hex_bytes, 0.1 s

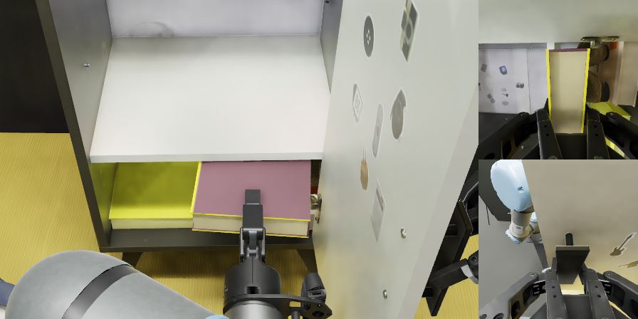R 182 489 348, -77 64 -6, -8 -1 100, 32. L 19 719 605, 2 -6 100, 1 100 6, 45. Camera 1013, 0 72 70, 100 0 0

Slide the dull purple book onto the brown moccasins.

800800800800800800FFE80280180C800800800F20
